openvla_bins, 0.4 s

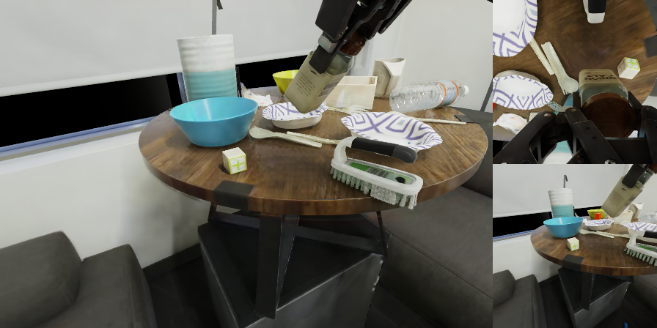R 103 -126 285, -31 56 77, -75 36 -56, 46. Camera 187, -6 -88 -47

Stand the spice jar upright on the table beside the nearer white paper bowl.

165 119 143 113 133 116 16
